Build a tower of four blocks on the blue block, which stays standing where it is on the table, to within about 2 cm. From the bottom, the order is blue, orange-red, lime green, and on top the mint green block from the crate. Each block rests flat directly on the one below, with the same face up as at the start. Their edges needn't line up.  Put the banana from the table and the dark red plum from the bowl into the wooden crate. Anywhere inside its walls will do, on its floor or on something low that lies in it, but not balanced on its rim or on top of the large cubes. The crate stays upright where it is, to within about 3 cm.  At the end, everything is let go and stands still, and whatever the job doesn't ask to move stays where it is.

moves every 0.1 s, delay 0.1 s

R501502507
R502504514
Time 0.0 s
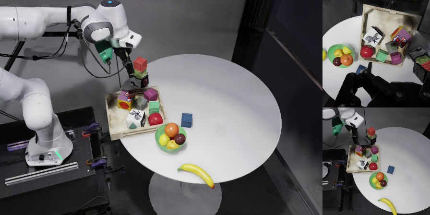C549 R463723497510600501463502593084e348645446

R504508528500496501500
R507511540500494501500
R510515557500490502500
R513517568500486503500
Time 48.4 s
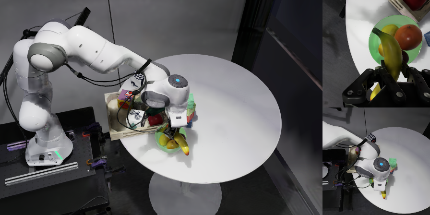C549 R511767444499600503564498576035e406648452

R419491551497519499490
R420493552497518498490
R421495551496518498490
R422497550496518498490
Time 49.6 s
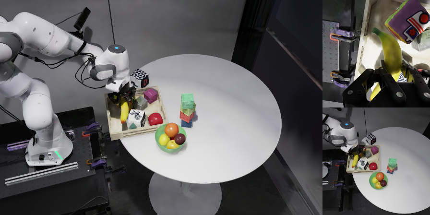C549 R451774493499600501592501540035e364641452

R491531502500504499490
R497527500500503500490
R499519502
R500512503
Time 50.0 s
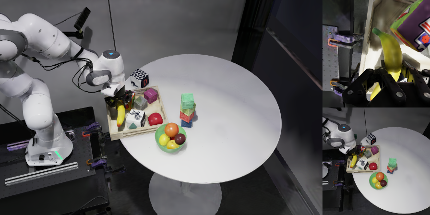C549 R448782494501600501593499538035e367641454

R500506502
R500503502
R500502502
R500502502
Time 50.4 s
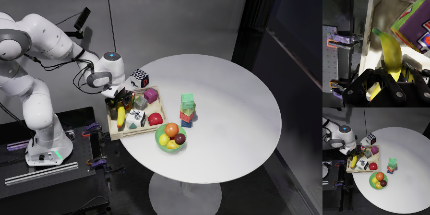C549 R448784494500600501593500537035e369641455

R500502502
R500502502
R500502502
R500502502
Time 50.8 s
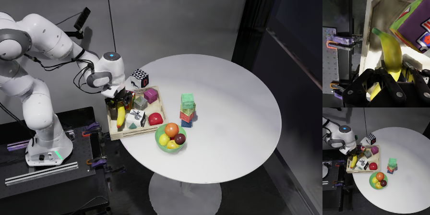C549 R448784494500600501594499535035e369641455

hold
hold
hold
hold
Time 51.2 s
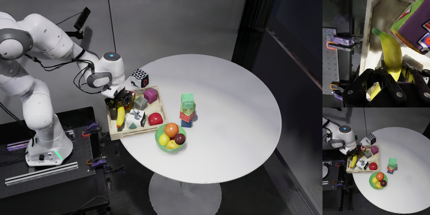C549 R447784495500600501594499535035e370641455

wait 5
R499503499
R499507500499501500490
R499512500
R500517500
R500521500
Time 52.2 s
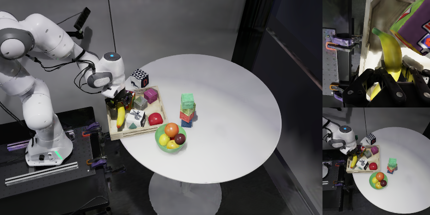C549 R447786495500600500594500535035e372641456

R500523499
R499523498
R500522497
R500518497
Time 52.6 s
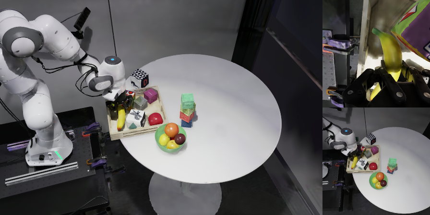C549 R447792496500600500594500535035e379641459

R501515496
R501511496
R502508496
R502504496
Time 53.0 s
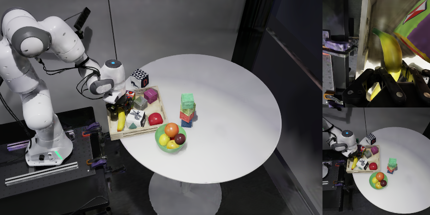C549 R447796496500600500594500535035e384642461

R502502496
R503500496
R503499496
R503499496
R502499496
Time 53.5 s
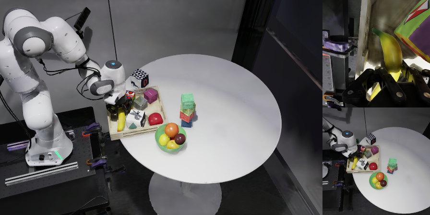C549 R447797496500600500594500535035e385643461

R502500497
R501500498
hold
hold
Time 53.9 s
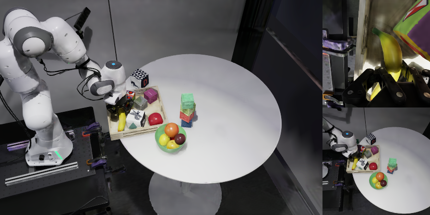C549 R448797495500600500594500535035e385643461

hold
R499500499500500500514
R499500499500500500512
R499500499500500500512
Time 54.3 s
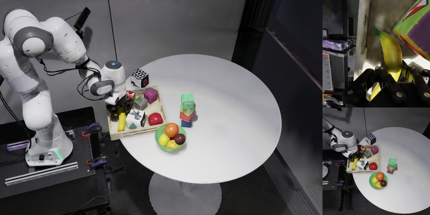C549 R448797495500600500594500535036e385643461

R499500499500500500509
hold
hold
hold
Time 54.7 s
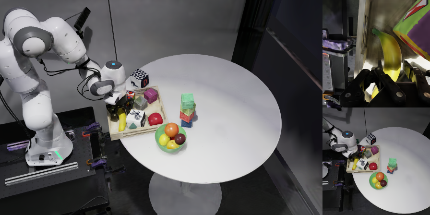C549 R448797495500600500594500535047e384642461

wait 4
R499495500
R500490500
R500480500
R500470500
R501455499
R501443498
R513435491501496500500
R524433485502491501500
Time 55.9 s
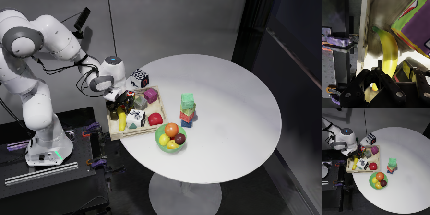C549 R449789494501600498594500535047e377641458

R541439474503484501517
R554447465502479502517
R565459458501475502519
R570468455500472503508
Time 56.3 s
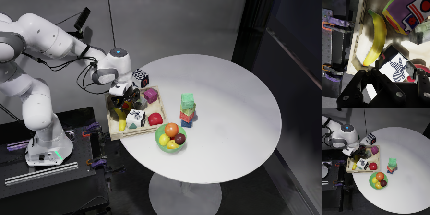C549 R460773486503600500588498548061e368641453

R573478455500470503500
R576487456499468504500
R579495456498468504500
R580499455498468505500
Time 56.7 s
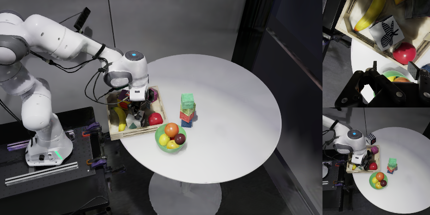C549 R480765471504600501570496571066e376641452

R581502455498470505500
R582504455498471505500
R576506460499475504500
R570509465500479504500
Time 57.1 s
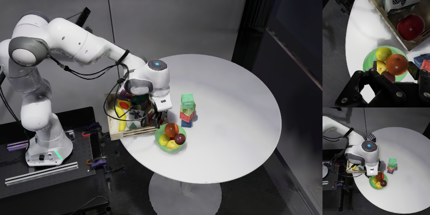C549 R502765456503600499546499589066e394644453

R554515477501485504500
R541519487503490504500
R526519498503494504500
R515516504503496503500
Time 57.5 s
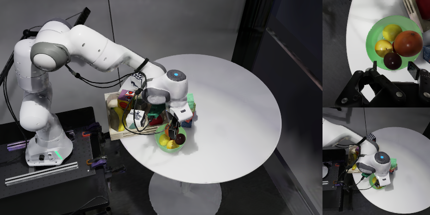C549 R517770446502600497533502594066e409650453

R509508507504498502500
R507501508504498501500
R508496508504498500500
R508495508504498500500
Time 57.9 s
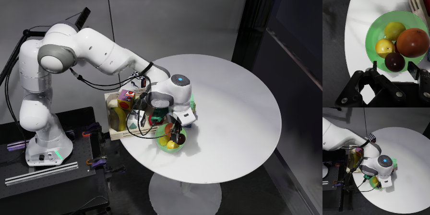C549 R518775445500600497532503595066e413652454

R508495508504498500500
R507496508504498500500
R506497506503499501500
R503499504
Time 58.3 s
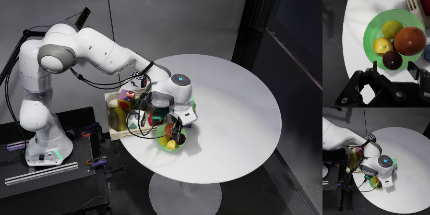C549 R519773447501600499531500595066e414652454

R501501502
hold
hold
hold
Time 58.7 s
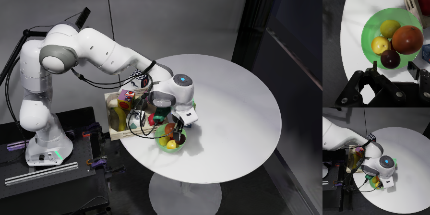C549 R520773447500600501531499595066e415653454

hold
R499498500
R499498500
R499498500
hold
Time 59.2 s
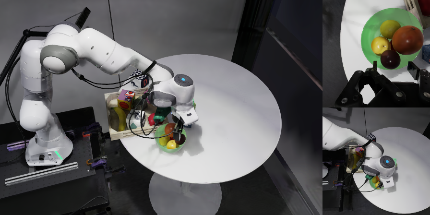C549 R520774447499600501531500595066e415653454

hold
R501503501500498500500
R503508502500496500500
R503514502500496500500
R503520502
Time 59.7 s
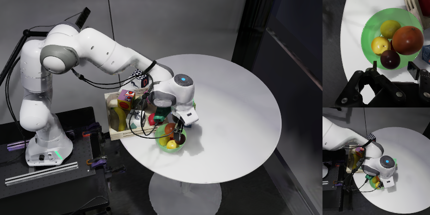C549 R520774447499600501529500596066e415653454

R503524501
R505525501
R506525501
R506525501
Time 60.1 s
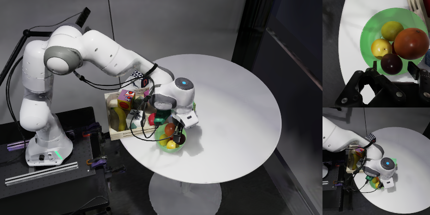C549 R519779448497600501528500596066e418655454

R506521502
R505519502
R505513502
R504509502
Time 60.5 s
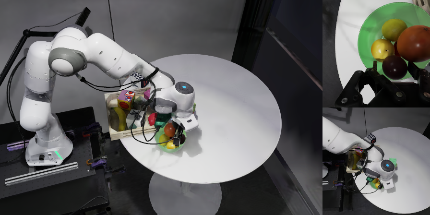C549 R520784447497600500528501596066e420657455

R504505503
R504504503500499497500
R504504503500499497500
R504504503
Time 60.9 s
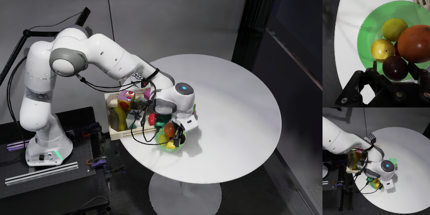C549 R520785447498600500528501596066e421657455

R502504502
R500504501
R498503500
R498501499
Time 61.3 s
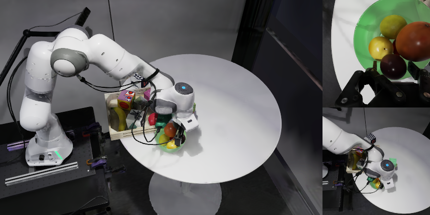C549 R521786448500600500527500596066e421657455

R498499498
R498498498
R499498499
R499498499
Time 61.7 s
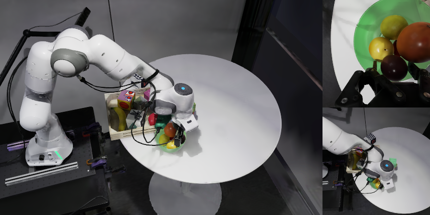C549 R521787448500600500527500596066e422657455

R499498500
R499498500
R499498500
R499498500
R499498500500500500460
R499498500500500500460
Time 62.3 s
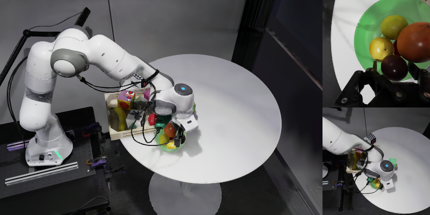C549 R521787448500600500527500596066e422657455

R499498500500500500460
R499498500500500500460
R499498500500500500460
R498498500500500500460
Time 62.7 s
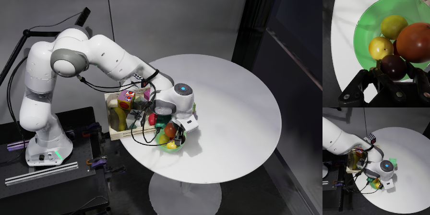C549 R521787448500600500527500596053e421657455

hold
hold
hold
hold
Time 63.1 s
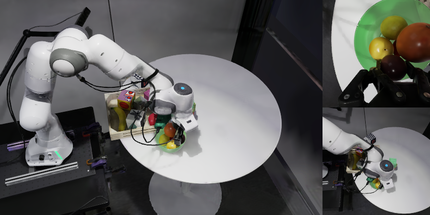C549 R521786448500600500527500596053e421657455

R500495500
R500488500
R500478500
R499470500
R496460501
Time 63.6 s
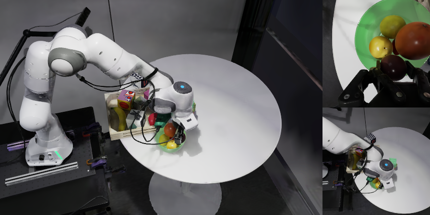C549 R521783448501600501527499596051e419656455

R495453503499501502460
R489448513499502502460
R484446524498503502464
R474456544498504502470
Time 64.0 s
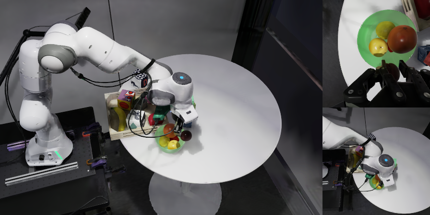C549 R520770450501600502527497596028e412651454

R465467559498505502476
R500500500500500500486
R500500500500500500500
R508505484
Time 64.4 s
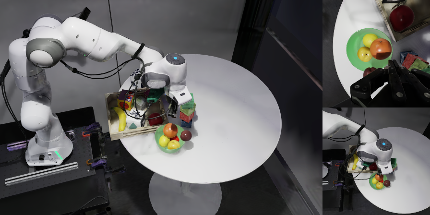C549 R514760462501600503528497596001e403647455

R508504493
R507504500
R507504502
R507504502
